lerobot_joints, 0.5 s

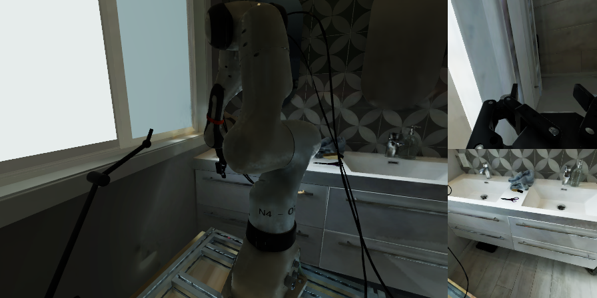R joints 64 13 -20 -140 -30 162 -18, 393 355 -28, 30 -4 -95, -95 -1 -30, 83. Camera -429 -132 324, 83 52 -23, 53 -85 -1
{"j1.pos": 63.7, "j2.pos": 12.9, "j3.pos": -20.0, "j4.pos": -139.8, "j5.pos": -29.6, "j6.pos": 161.6, "j7.pos": -18.2, "grip.pos": 100}

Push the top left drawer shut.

{"j1.pos": 59.0, "j2.pos": 4.7, "j3.pos": -13.5, "j4.pos": -145.5, "j5.pos": -11.8, "j6.pos": 158.7, "j7.pos": -34.0, "grip.pos": 100}
